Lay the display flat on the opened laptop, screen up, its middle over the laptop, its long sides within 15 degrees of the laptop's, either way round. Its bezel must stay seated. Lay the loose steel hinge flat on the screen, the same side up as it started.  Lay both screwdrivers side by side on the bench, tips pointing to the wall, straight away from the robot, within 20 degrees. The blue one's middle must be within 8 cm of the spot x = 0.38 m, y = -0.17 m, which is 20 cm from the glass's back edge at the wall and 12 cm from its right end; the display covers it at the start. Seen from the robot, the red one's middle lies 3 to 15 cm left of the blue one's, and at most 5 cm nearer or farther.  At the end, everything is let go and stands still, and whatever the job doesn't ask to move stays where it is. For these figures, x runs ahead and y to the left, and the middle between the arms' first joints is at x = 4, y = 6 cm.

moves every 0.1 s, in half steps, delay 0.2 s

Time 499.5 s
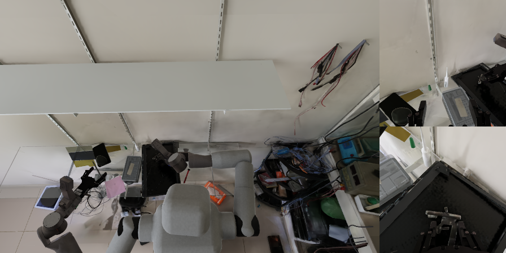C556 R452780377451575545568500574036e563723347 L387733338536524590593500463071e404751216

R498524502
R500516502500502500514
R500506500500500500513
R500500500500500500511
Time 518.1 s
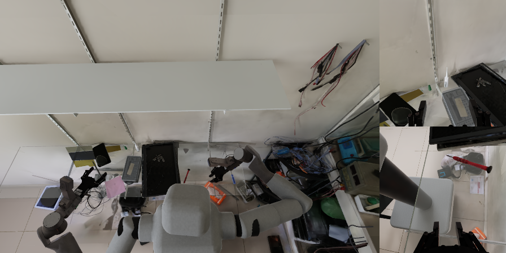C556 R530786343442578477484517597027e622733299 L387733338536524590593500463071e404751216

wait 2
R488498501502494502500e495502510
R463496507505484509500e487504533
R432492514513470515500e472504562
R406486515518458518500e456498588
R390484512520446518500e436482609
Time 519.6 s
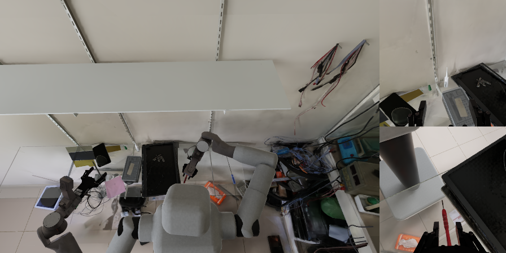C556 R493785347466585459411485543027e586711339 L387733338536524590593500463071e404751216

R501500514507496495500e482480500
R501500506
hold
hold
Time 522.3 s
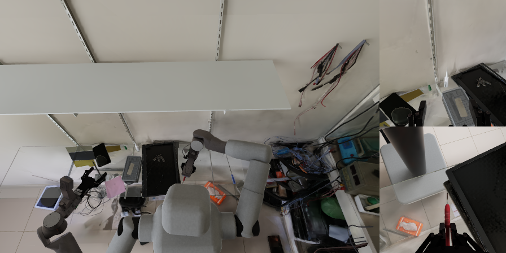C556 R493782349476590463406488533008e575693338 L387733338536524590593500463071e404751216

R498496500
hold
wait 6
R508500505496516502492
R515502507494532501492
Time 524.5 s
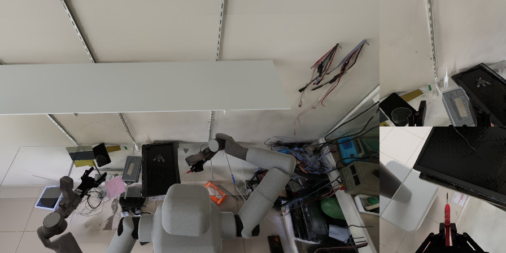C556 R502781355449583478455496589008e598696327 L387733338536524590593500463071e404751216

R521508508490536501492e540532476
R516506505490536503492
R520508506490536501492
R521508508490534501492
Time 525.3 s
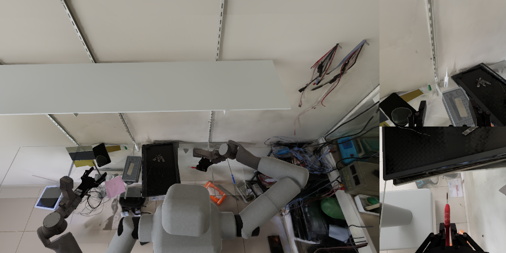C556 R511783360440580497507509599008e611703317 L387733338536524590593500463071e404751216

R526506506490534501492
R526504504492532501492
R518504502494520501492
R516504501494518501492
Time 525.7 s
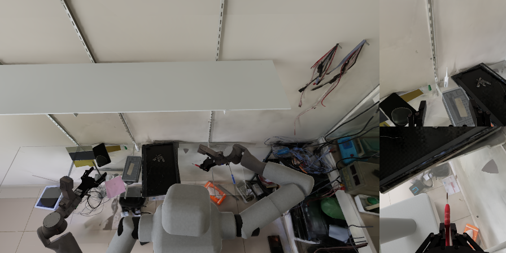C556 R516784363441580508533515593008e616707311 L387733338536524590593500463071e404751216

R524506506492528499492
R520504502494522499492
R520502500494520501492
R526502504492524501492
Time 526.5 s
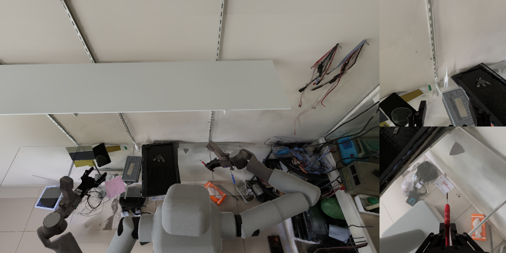C556 R525785365444580520562524575008e622712302 L387733338536524590593500463071e404751216

R524502502494522501492
R528502503494524501492
R528502503492522499492
R528502501492522499492
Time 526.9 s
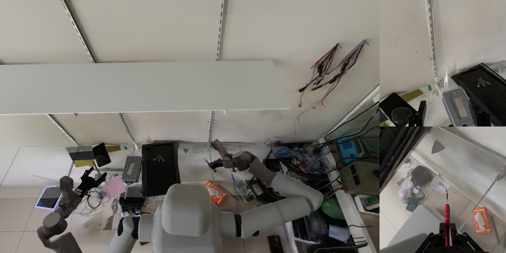C556 R530785366448581526574528562008e623714297 L387733338536524590593500463071e404751216

R530502503494522501492
R530502501494522501492
R518502500496514500492
R516502499496514500492
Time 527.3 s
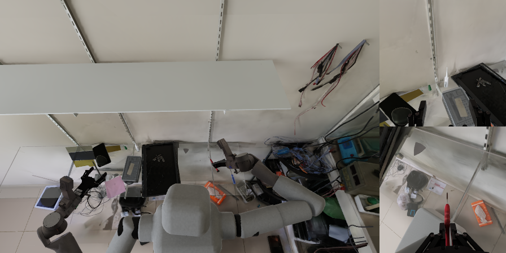C556 R536785367452582530583531547008e625716293 L387733338536524590593500463071e404751216

R522502500494520501492
R528500501492522501492
R518500498494514499492
R518502500496514500492
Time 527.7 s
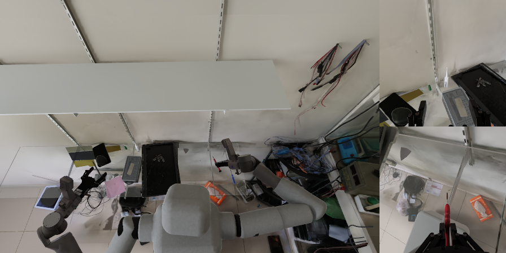C556 R541785368456583533588533534008e626717290 L387733338536524590593500463071e404751216

R524504500494520499492
R524506500494520499492
R512516501496512500492
R502526500
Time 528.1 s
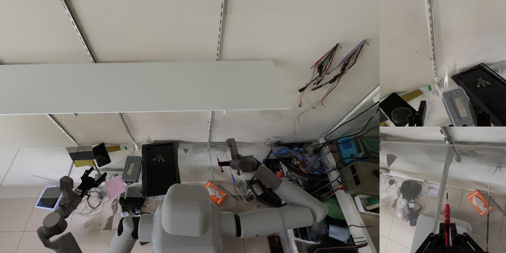C556 R545785368460585535591534523008e626718288 L387733338536524590593500463071e404751216

R500534498498502500492
R500526498
R500528496
R500532498
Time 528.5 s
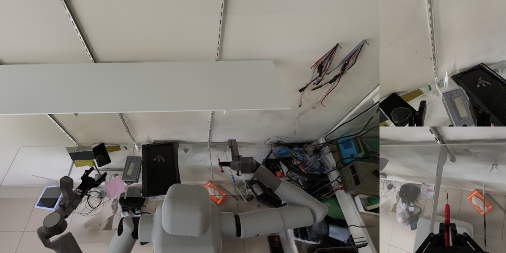C556 R546788369462585537592535517008e626719288 L387733338536524590593500463071e404751216

R500524496496500500514
R500512496496500500514
R500506498498500498512
R500506496
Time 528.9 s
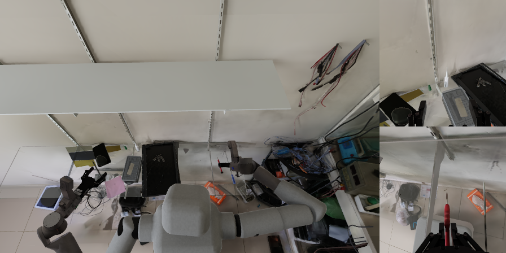C556 R546792369462585536592535516015e626719289 L387733338536524590593500463071e404751216

R498504496
R498504496
hold
R505490494
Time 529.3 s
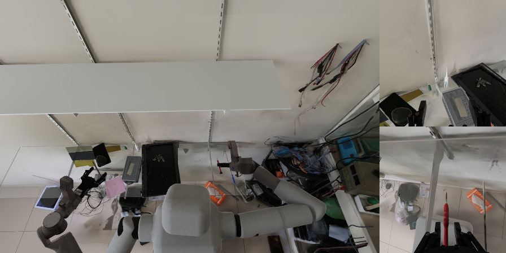C556 R546793369462585536593534516022e626718289 L387733338536524590593500463071e404751216

R509474491
R518454496
R524444500
R538424505
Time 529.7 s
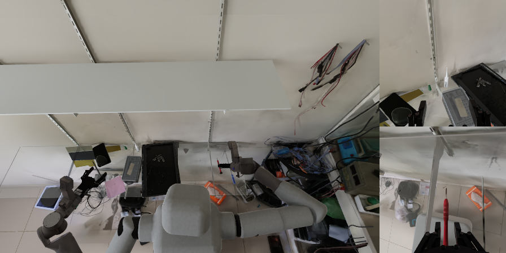C556 R548790367463586534593534516022e626719287 L387733338536524590593500463071e404751216

R550408507
R535436515506502503500
R513474515506502503500
R504496504
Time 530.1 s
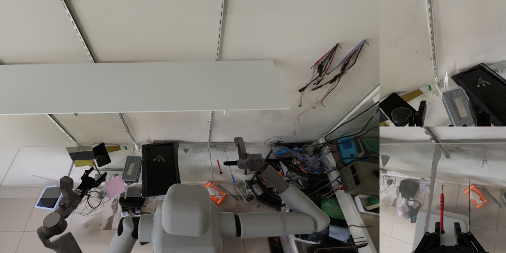C556 R554779365462587533593534516022e627722280 L387733338536524590593500463071e404751216

R502496502
R502496502
R502496502
hold
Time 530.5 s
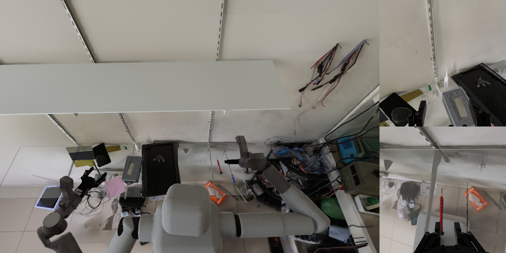C556 R555776367462585535592535517022e627723279 L387733338536524590593500463071e404751216

hold
hold
hold
hold
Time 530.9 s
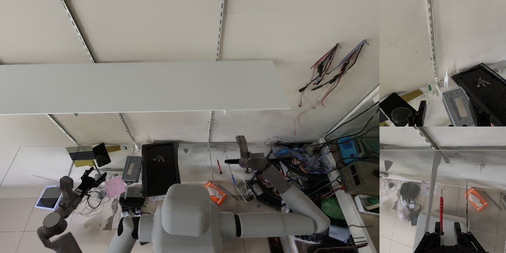C556 R556775367462585536592535517022e627723279 L387733338536524590593500463071e404751216

hold
hold
hold
hold
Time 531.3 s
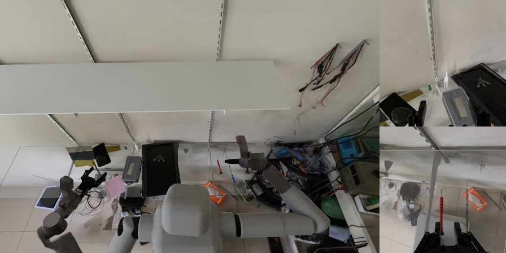C556 R556775367462585536592535517022e627723279 L387733338536524590593500463071e404751216

hold
hold
hold
hold
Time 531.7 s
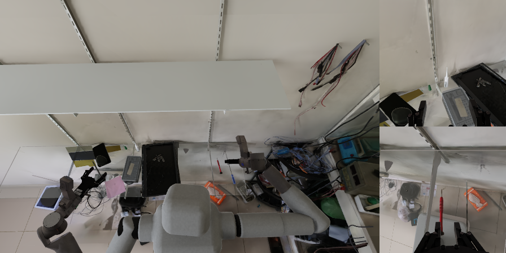C556 R556775367462585536592535517022e627723279 L387733338536524590593500463071e404751216

done
